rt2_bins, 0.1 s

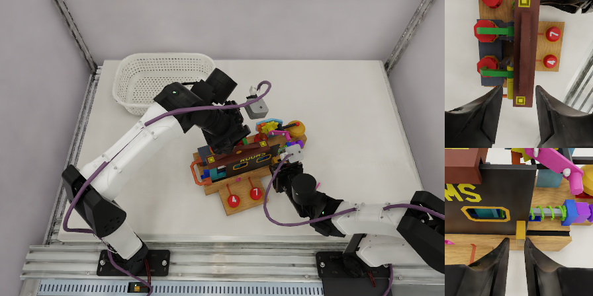R 261 -96 94, 90 35 -25, 36 -93 0, 20. L 249 45 247, 22 -50 -84, -93 -37 -2, 41. Camera -182 46 958, 50 1 -86, 1 -100 -1

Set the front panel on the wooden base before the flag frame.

0 127 130 128 128 128 128 200 128 128 128 128 128 128 139
